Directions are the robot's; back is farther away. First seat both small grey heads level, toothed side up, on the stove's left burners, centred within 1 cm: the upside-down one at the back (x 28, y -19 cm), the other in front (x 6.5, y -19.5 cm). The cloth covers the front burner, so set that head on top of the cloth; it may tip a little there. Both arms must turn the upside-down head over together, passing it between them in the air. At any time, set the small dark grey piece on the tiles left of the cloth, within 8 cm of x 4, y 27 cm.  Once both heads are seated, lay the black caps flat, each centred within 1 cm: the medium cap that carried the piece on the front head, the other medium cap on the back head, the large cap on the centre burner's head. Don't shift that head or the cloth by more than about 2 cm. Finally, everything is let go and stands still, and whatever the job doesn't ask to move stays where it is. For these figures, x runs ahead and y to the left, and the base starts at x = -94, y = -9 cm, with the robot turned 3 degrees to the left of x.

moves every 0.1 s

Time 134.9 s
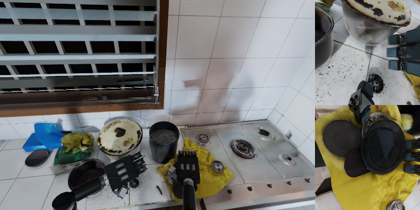C537 R532700354501600492429495430114e591649262 L467690345470589534537478590067e414644237 E500537

R500502498503498499500
hold
hold
hold
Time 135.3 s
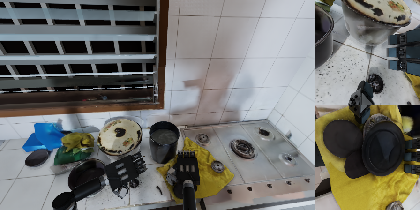C537 R531700353501600494430497429114e591649262 L467690345470589534537478590067e414644237 E500537

hold
R503499501500496501500
R505498501499492501500
R506499501499492501500
R505499501500493501500
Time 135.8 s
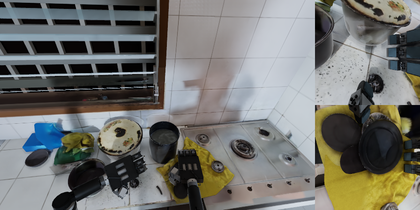C537 R533699354500600494437496422114e600650262 L467690345470589534537478590067e414644237 E500537

R505500500500494501500
R504501500500494501500
R504501500499495500500
R504501500499496500500
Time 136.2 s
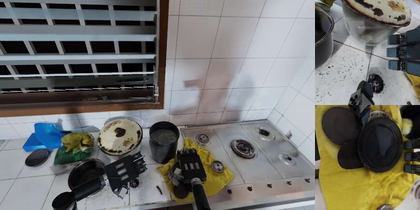C537 R534699354500600494444495417114e607650263 L467690345470589534537478590067e414644237 E500537

R503501500500496501500
R503501500500496501500
R502500500500497500500
R502500500500497500500
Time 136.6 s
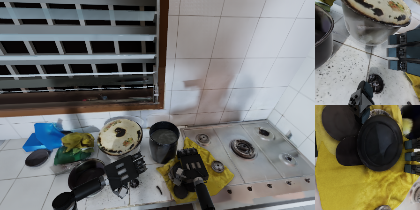C537 R535699354499600494448494415114e612650263 L467690345470589534537478590067e414644237 E500537

R502500500500496501500
R503501499500496500500
R503501500500497500500e508499497
R503501500500497501500
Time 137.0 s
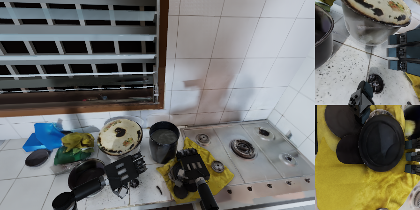C537 R536700353499600493453493412114e616650264 L467690345470589534537478590067e414644237 E500537

R503501499500496500500
R503501500500496500500
R503501500499497501500
R503501500499497500500
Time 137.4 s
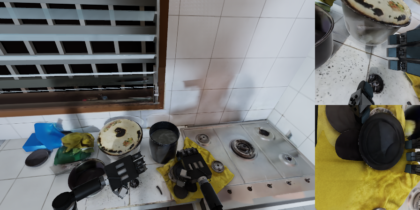C537 R538700354499600492458493410114e620649264 L467690345470589534537478590067e414644237 E500537

hold
hold
hold
hold
R499500500500500500495
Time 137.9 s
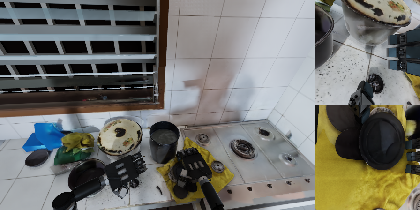C537 R538700354499600492459492409112e621649265 L467690345470589534537478590067e414644237 E500537

R498500499500500500495
R497499500501500500489
R498500501500500500495
R499500502500500500489
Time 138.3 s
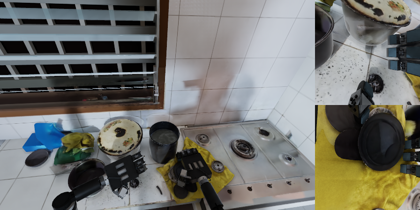C537 R537700354499600493459493409094e621649265 L467690345470589534537478590067e414644237 E500537

R499500502500500500489
R499500501
R500500502500500500490
R499500502500500500492
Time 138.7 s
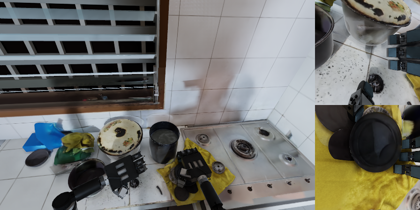C537 R537700355499600493459493409082e620649265 L467690345470589534537478590067e414644237 E500537

R499500502
hold
R500500502
R500500502
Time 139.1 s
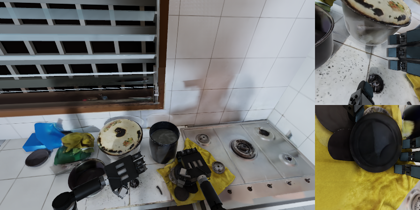C537 R537700355499600492459493409082e620649266 L467690345470589534537478590067e414644237 E500537

R500500502
R500501502
R499501501
hold
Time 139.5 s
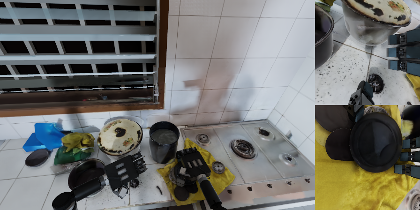C537 R537700356499600493459493409082e620649266 L467690345470589534537478590067e414644237 E500537

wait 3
R500500501
R500500502
R500500503
R500501502
R500501502
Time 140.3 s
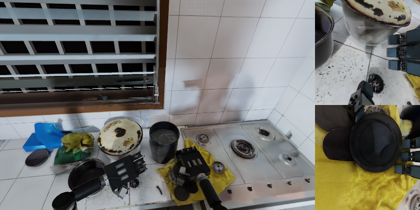C537 R536700357498600493459493409082e619649267 L467690345470589534537478590067e414644237 E500537

hold
R500500502
R500500502
R500500502
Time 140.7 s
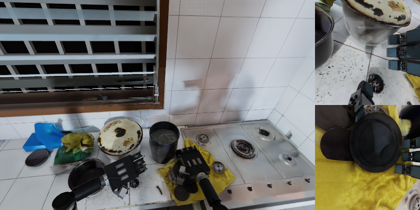C537 R536700358499600493459493409082e619649267 L467690345470589534537478590067e414644237 E500537

R500500502
hold
hold
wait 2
R500499500
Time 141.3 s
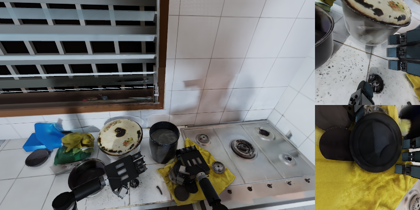C537 R536700358499600493459493409082e619649267 L467690345470589534537478590067e414644237 E500537

R500498499
R501495498
R502492498
R503489498
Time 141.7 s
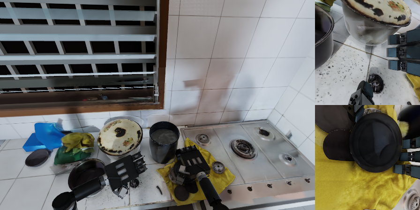C537 R536697357499600492459493409082e620649267 L467690345470589534537478590067e414644237 E500537

R505487499
R504492500
R504492500
R505489499
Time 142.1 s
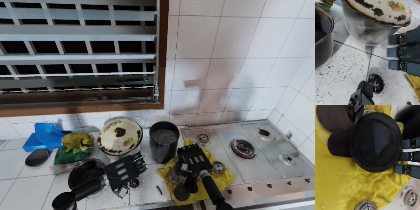C537 R538693357499600492459492409082e621649265 L467690345470589534537478590067e414644237 E500537

R506487500
R503492500
hold
hold
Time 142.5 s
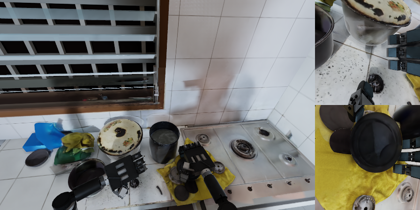C537 R540691357499600492459493409082e623649265 L467690345470589534537478590067e414644237 E500537

hold
hold
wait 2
R502499504500501500500e499500500
R509496515501503499500e497500502
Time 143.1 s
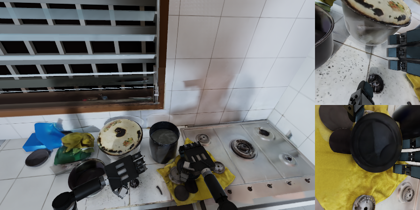C537 R541691358499600492458492410082e622649265 L467690345470589534537478590067e414644237 E500537

R519492529503506498500e495500504
R529489541503508498500e492500506
R539486550503510498500e490500508
R549485555503512497500e489499510
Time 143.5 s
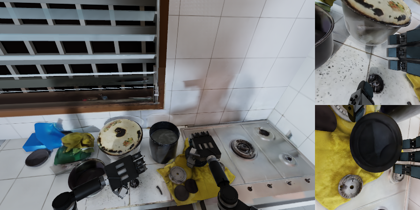C537 R556686377502600496446498416082e619649268 L467690345470589534537478590067e414644237 E500537

R558485555503514496500e487499512
R566486553502515497500e487498512
R571490548500515498500e487497513
R574494540498515499500e487497514
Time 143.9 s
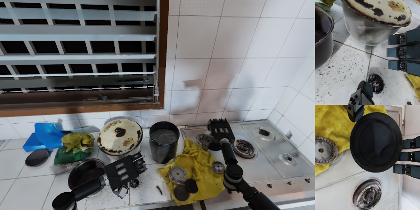C537 R586681399506600497428502430083e614648273 L467690345470589534537478590067e414644237 E500537

R575498532497515500500e487496515
R572503524496514501500e489495515
R567508515495513501500e490495514
R559511509495512502500e491495513
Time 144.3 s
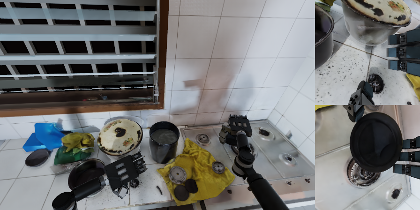C537 R616683408504599489415498447083e609646279 L467690345470589534537478590067e414644237 E500537

R550514504495510503500e493495512
R541515500496508503500e495496509
R531513498497506503500e496497507
R521510497497504502500e497497506
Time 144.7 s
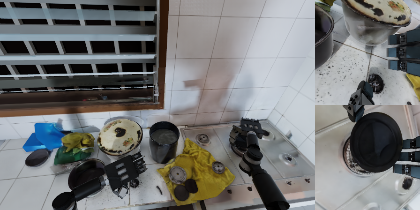C537 R633689407499598483410491457083e607644283 L467690345470589534537478590067e414644237 E500537

R511506498498502502500e498498504
R504502500e499499502
hold
hold
